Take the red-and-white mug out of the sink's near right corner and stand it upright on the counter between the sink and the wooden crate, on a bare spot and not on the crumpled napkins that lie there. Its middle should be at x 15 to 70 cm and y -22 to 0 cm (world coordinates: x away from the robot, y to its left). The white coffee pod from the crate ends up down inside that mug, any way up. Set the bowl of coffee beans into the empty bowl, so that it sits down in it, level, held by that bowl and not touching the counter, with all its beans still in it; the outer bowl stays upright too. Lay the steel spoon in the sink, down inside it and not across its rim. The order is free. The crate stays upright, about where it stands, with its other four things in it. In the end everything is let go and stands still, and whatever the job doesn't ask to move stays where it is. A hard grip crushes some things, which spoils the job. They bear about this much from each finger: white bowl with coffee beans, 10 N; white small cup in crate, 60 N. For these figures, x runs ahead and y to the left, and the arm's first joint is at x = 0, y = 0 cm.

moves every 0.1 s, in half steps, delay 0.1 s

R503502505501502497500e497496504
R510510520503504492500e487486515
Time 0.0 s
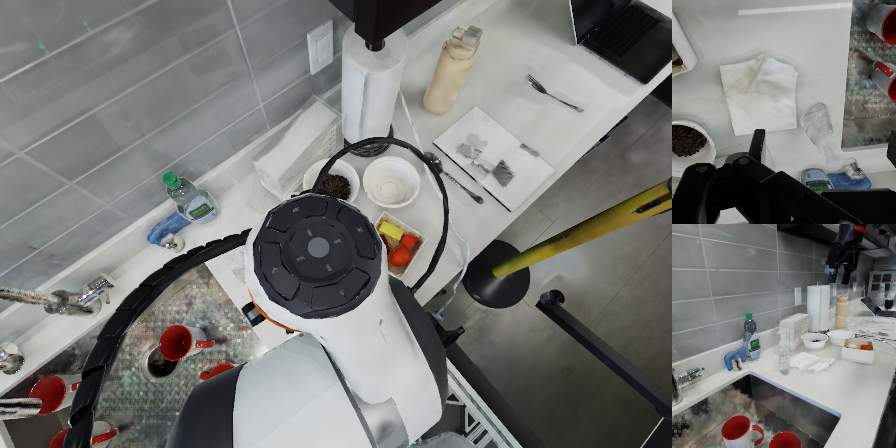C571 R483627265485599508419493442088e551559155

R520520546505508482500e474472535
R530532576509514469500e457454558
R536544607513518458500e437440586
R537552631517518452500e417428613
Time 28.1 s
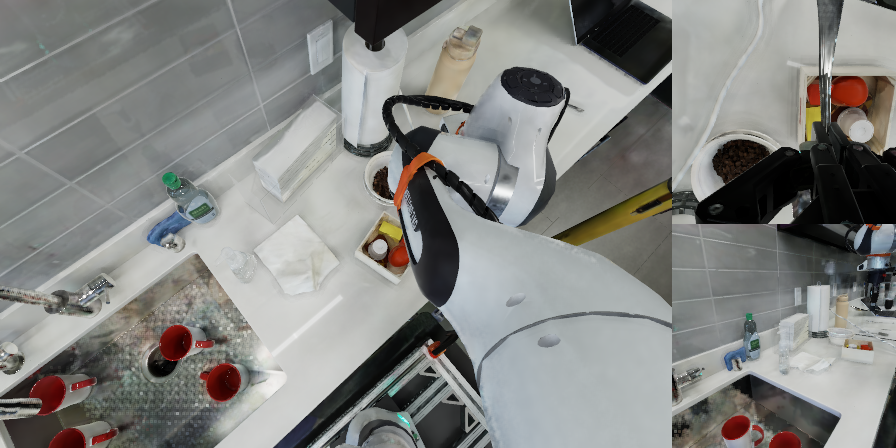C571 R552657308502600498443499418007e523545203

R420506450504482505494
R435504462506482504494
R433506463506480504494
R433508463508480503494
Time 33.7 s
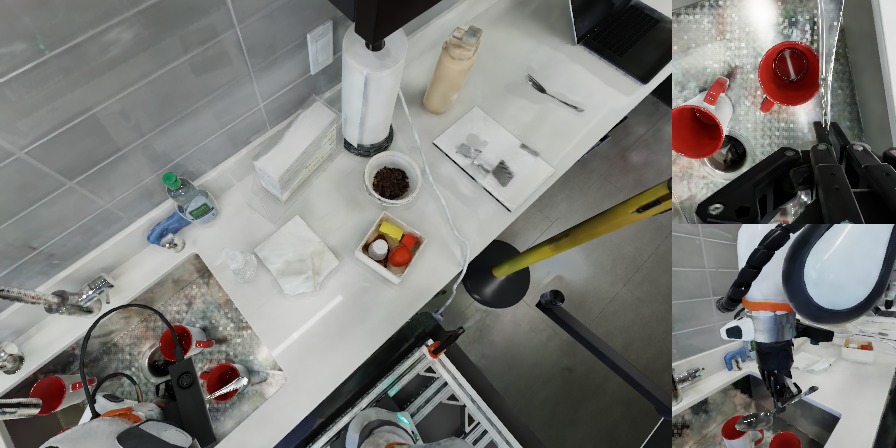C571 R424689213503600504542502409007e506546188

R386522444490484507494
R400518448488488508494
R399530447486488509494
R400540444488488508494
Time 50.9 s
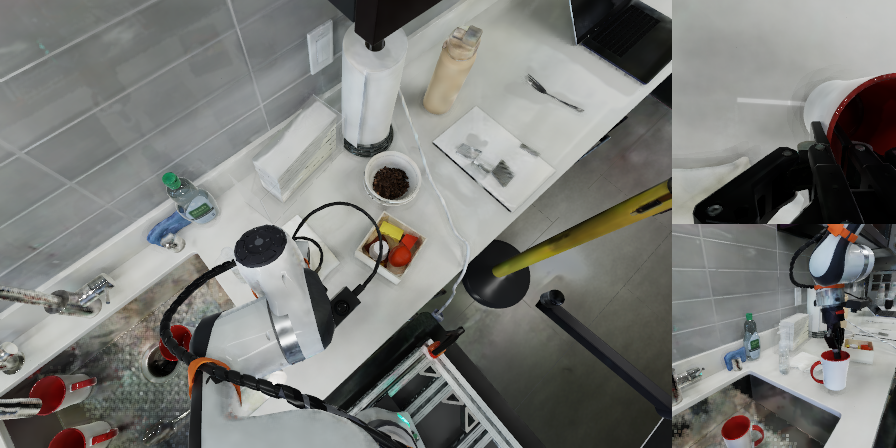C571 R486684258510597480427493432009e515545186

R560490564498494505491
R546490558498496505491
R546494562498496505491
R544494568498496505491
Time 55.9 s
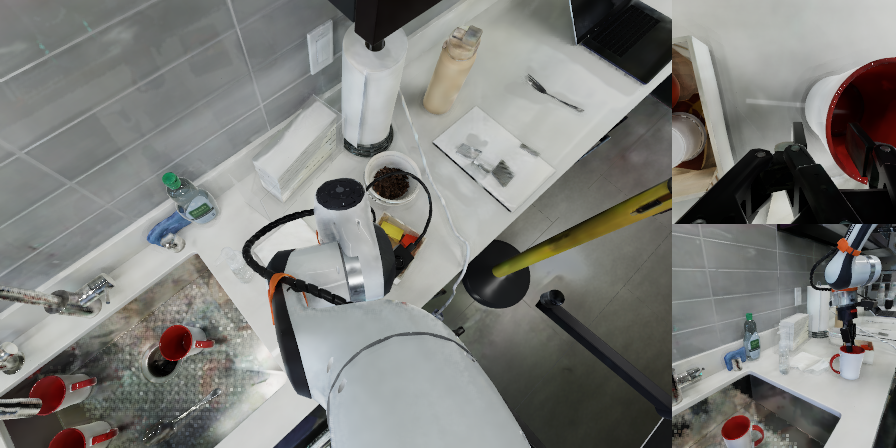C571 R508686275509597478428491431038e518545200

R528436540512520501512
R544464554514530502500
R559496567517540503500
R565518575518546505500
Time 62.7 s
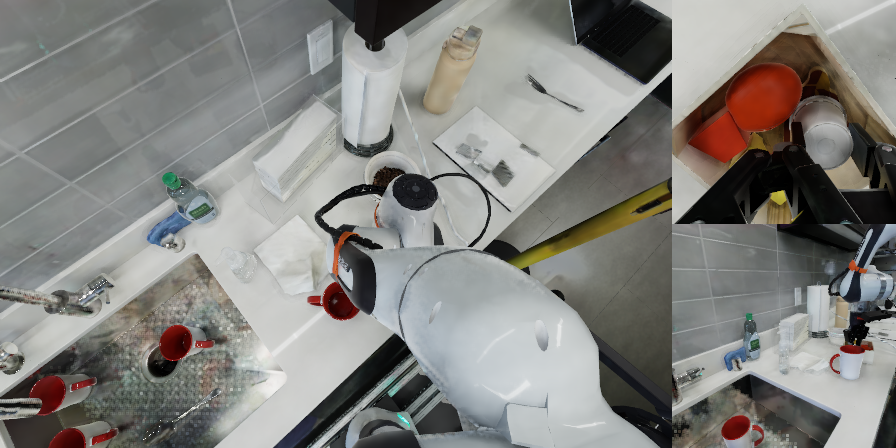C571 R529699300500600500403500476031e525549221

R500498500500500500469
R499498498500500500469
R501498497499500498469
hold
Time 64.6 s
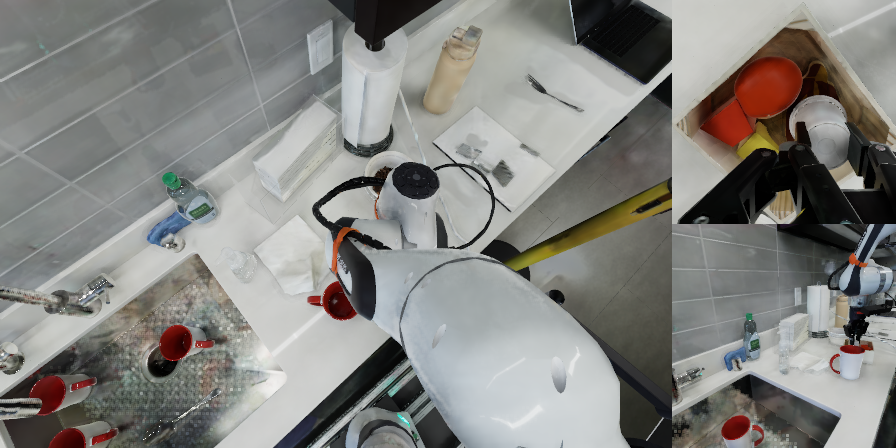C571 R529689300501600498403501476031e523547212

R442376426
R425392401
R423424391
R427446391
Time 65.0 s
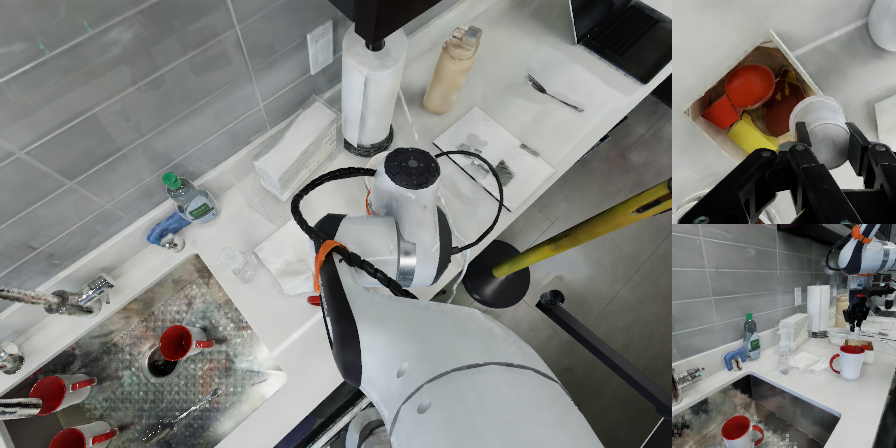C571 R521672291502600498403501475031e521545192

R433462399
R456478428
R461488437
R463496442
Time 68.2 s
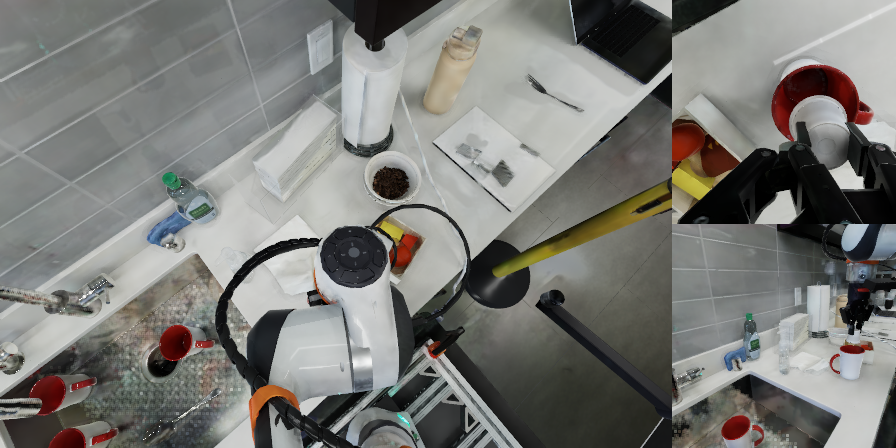C571 R504668267501600500403501476031e521550161

R497574499
R496586500
R495588503
R493572503
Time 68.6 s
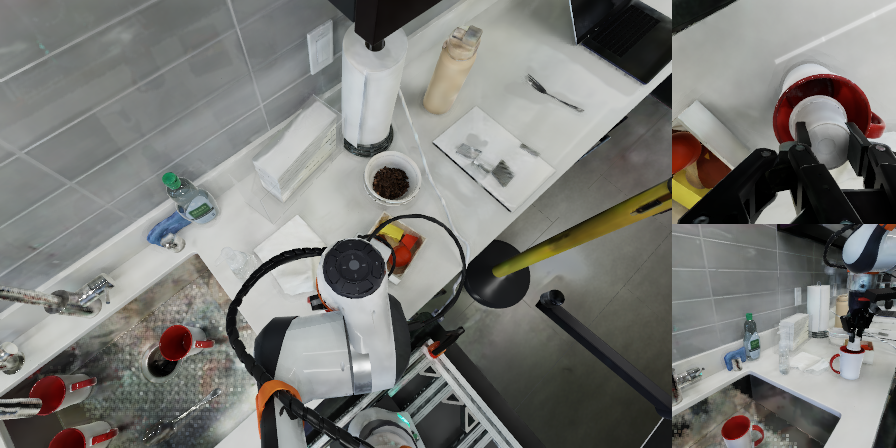C571 R505678266501600501403501476031e520549166

R492560506
R490550507
R490544507
R490538507
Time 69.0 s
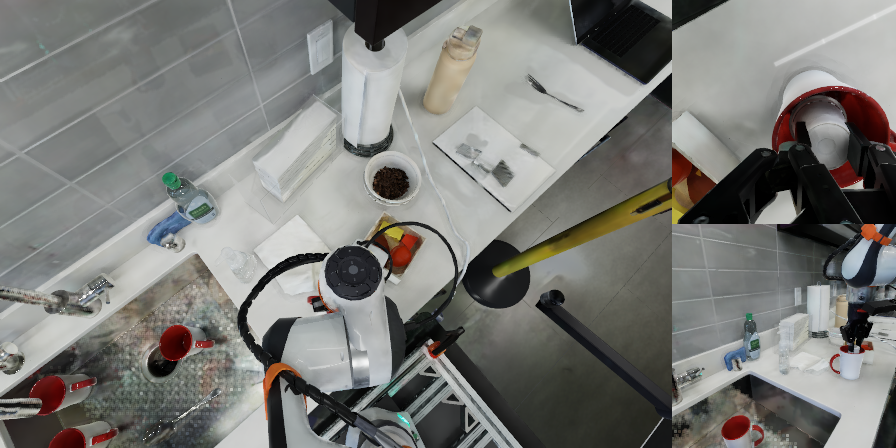C571 R505685266501600500403501476031e519546176

R491530504
R491528504
R493526503
R493528503
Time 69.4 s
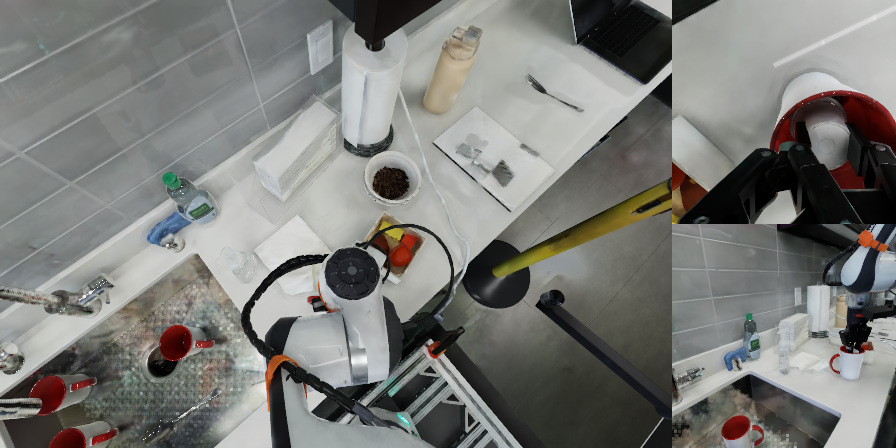C571 R504688266501600500403501476031e519545180

R493528503
R493522503
R494516505
R494512505
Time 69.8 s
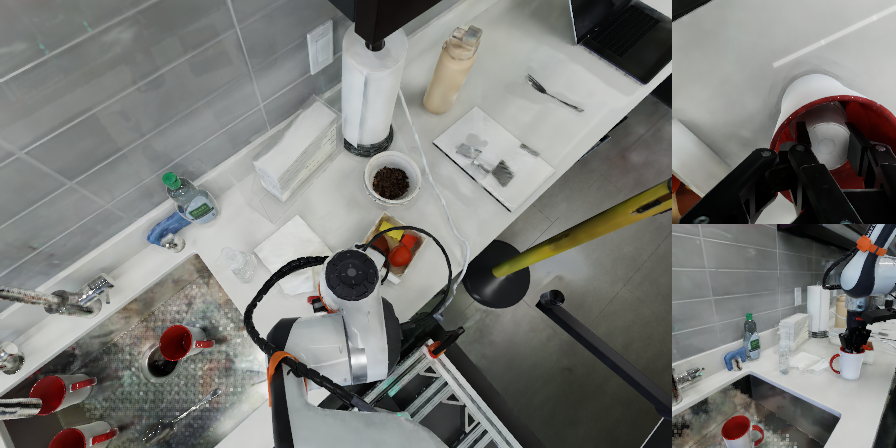C571 R504691266501600499403500476031e519545183

R494508505
R494506505
R494506505
R495506504501500502514
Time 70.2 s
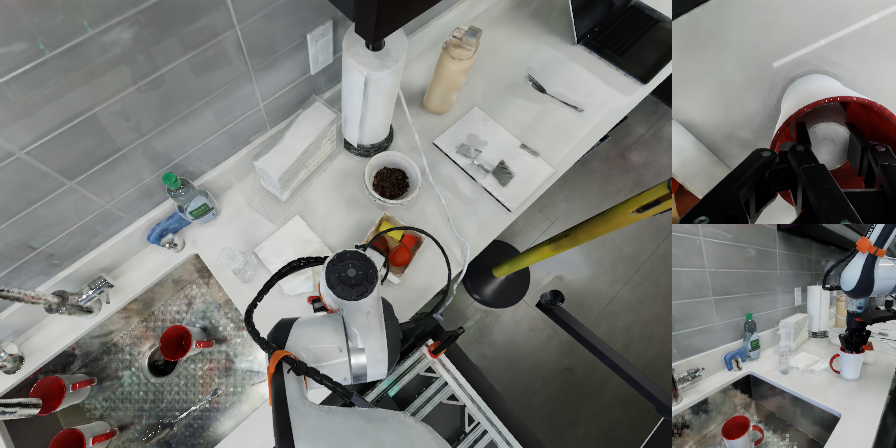C571 R504691266500600500403500476031e519545184

R495506503500500500507
R495504503500500500507
R496500502
R496498502
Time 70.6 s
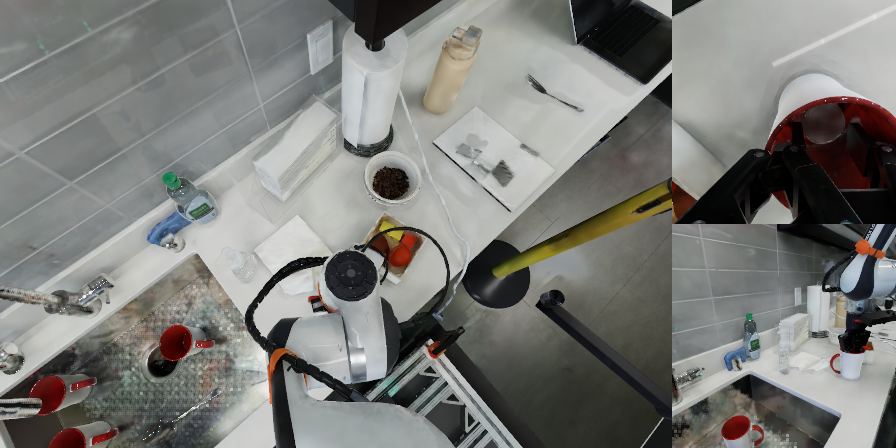C571 R504692266500600500403500475038e519545185

R497496504
R499498503
hold
hold
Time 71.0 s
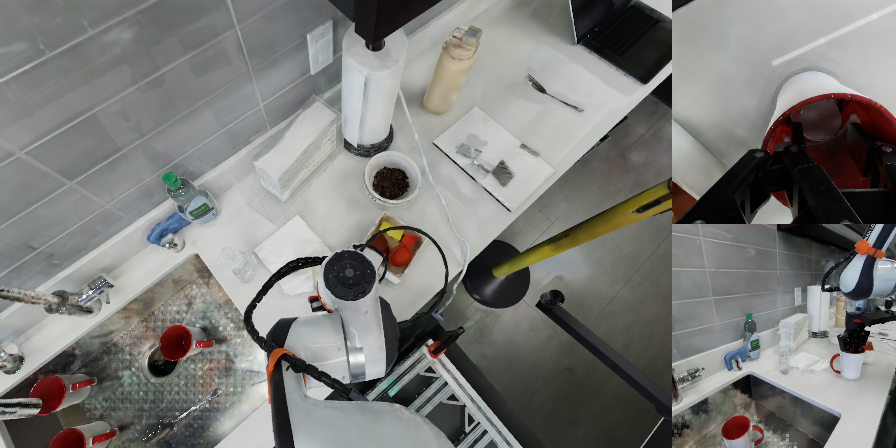C571 R503692267500600500403500475038e519545186

hold
hold
hold
hold
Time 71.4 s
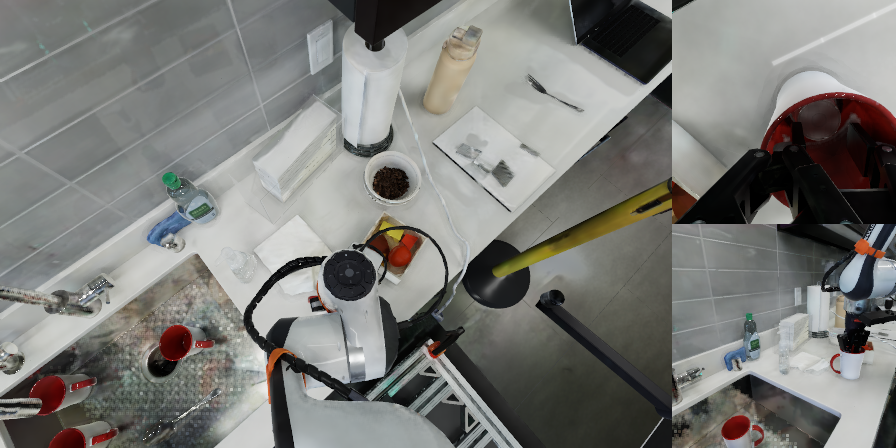C571 R503692267500600500403500476038e519545186

hold
hold
hold
hold
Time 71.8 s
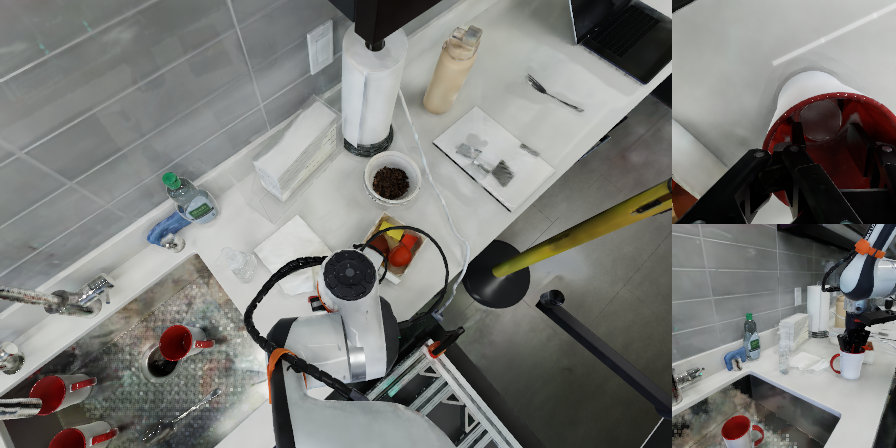C571 R504691267500600500403500476038e519545184

R499480498
R499462498
R501428497
R501396497
R503366496
R504348494
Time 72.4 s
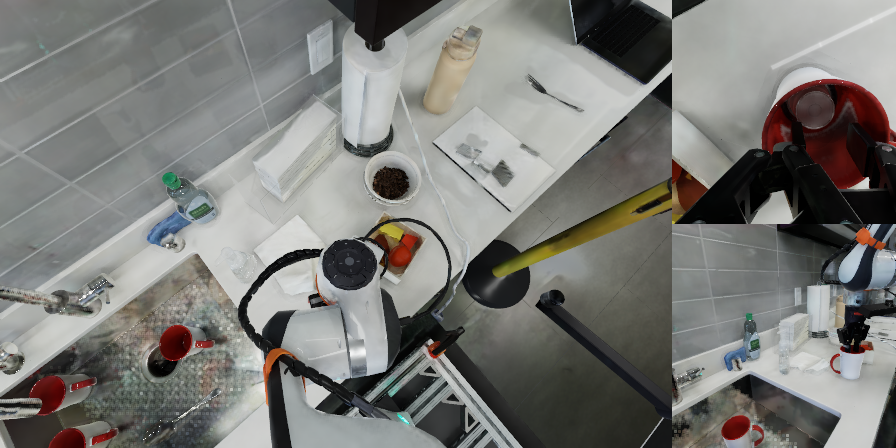C571 R503682268500600498403500476038e520546176

R505366491
R504390489
R503432488
R503466488
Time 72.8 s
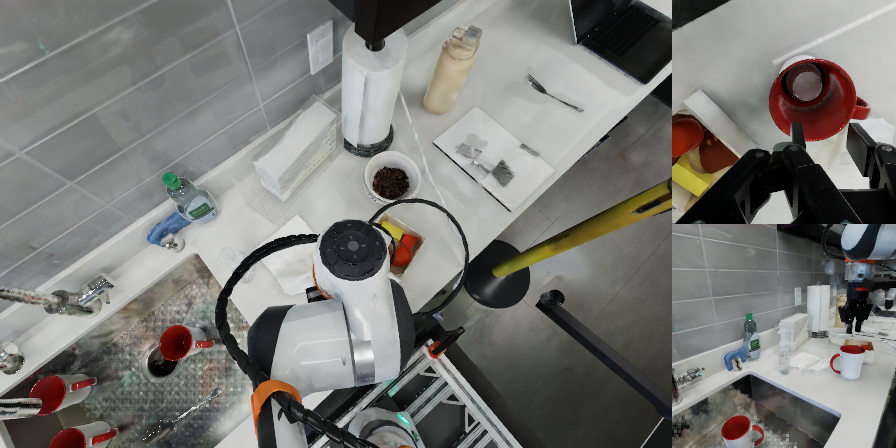C571 R504665268500600500403500476038e523550161

R501486488
R499496489
R500498491498500501540
R500498491498500501540
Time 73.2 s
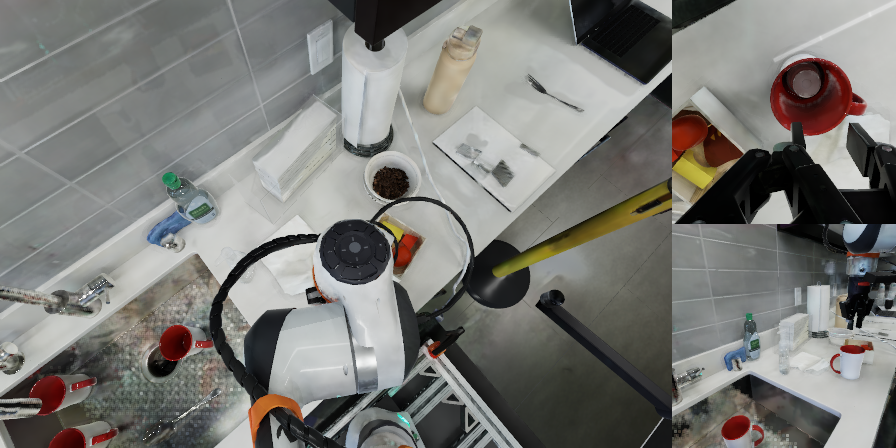C571 R504663268500600500403500476040e523552158

R498496492500500500540
R499496494500500500539
R498496496500500500530
R499498498501500502521
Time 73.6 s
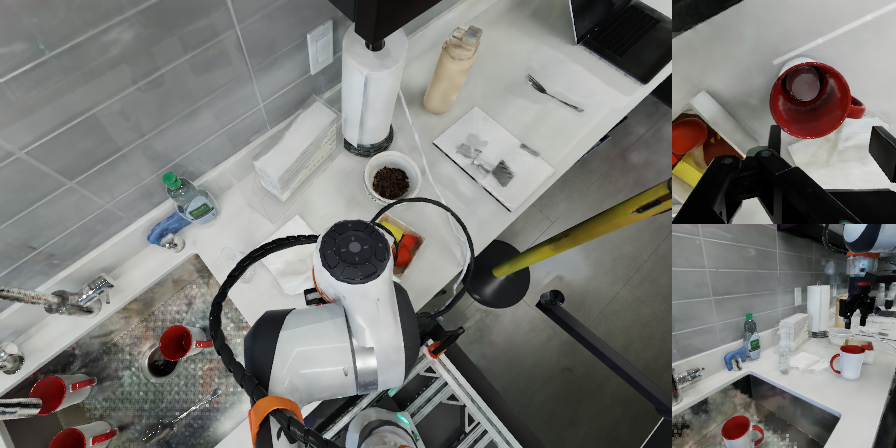C571 R504663267500600500403500476081e523552158

R499500498501500502512
hold
hold
hold
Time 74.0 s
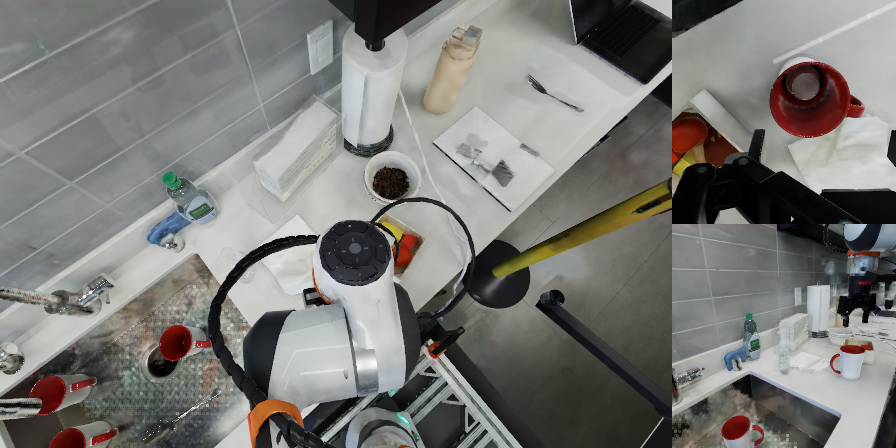C571 R504663267500600500403500476089e524552157

hold
hold
hold
hold
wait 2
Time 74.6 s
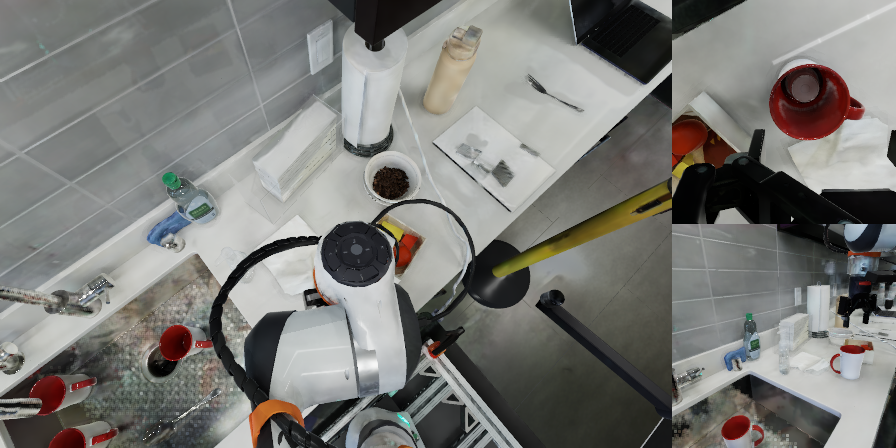C571 R504663266500600500403500476089e524552157

hold
hold
hold
hold
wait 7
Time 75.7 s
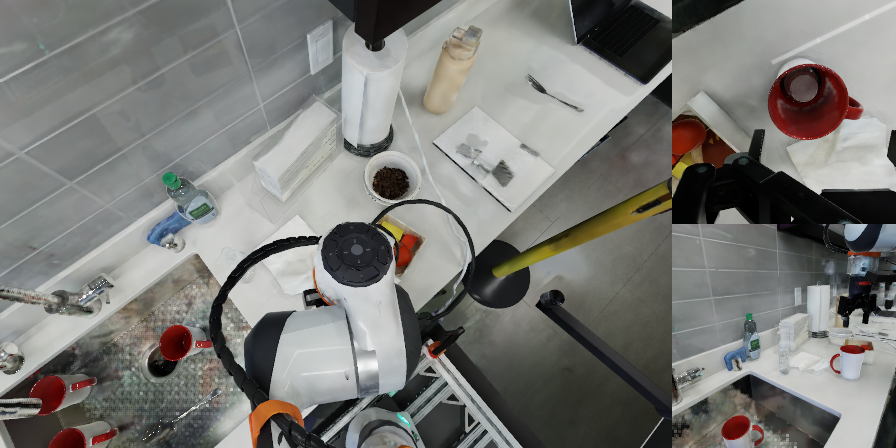C571 R504663266500600500403500476089e524552157

hold
hold
hold
hold
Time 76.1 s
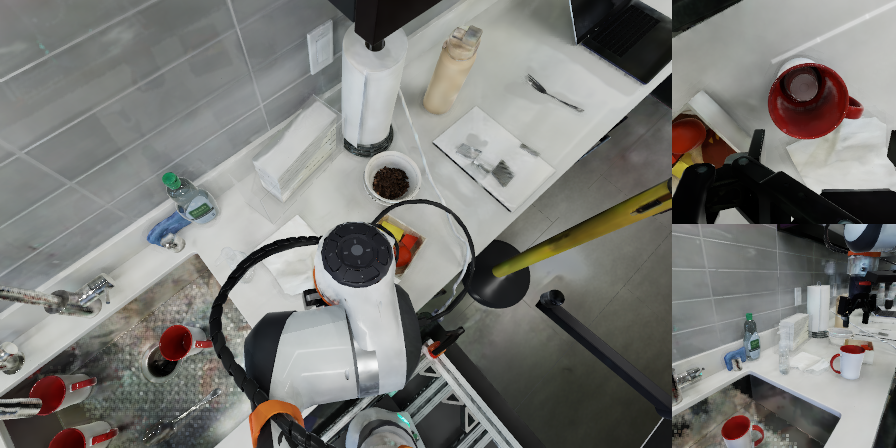C571 R504663267500600500403500476089e524552157

done
